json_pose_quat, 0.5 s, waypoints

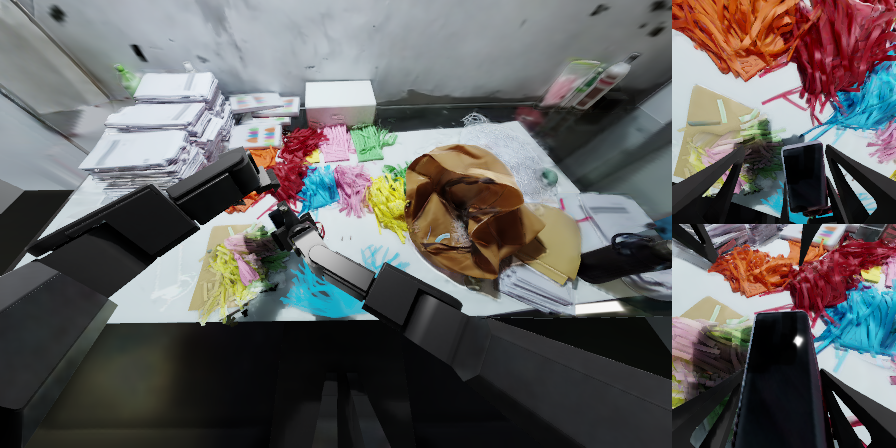R 514 178 97, 62 46 -63, 59 -81 -1, 84. L 596 276 155, 17 7 -98, 49 -87 2, 98. Base. Camera 218 27 641, 49 0 -87, 0 -100 0
{"right": {"position": [0.514, 0.178, 0.097], "rotation": [0.139, -0.860, -0.279, -0.405], "gripper": 0.084}, "left": {"position": [0.596, 0.276, 0.155], "rotation": [0.014, -0.963, -0.253, -0.094], "gripper": 0.098}, "base": [0.000, 0.000, 0.000]}

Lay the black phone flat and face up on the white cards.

{"right": {"position": [0.474, 0.108, 0.107], "gripper": 0.043}, "left": {"position": [0.584, 0.314, 0.167], "rotation": [0.030, -0.966, -0.193, -0.169], "gripper": 0.100}, "base": [0.000, 0.000, 0.006]}
